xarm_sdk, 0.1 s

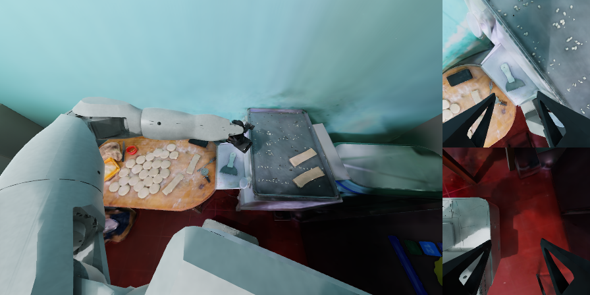R 43 -382 -237, 35 0 -94, 0 -100 0, 89. L 541 110 319, 32 -12 -94, -37 -93 -1, 74. Base. Head 18 58. Camera 141 73 925, 50 18 -85, 33 -94 -1
right.set_servo_cartesian([42.7, -381.6, -237.4, 180.0, -20.4, -0.3])
right.set_gripper_position(841)
left.set_servo_cartesian([541.1, 109.7, 318.6, -179.6, -20.2, -21.7])
left.set_gripper_position(702)
base.move(0.0, 0.0, 0.0)
head.move(18.0, 58.3)

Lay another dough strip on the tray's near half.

right.set_servo_cartesian([42.6, -381.5, -237.5, 180.0, -20.4, -0.2])
left.set_servo_cartesian([533.8, 137.6, 311.5, -180.0, -20.1, -19.5])
left.set_gripper_position(710)
head.move(17.9, 58.4)
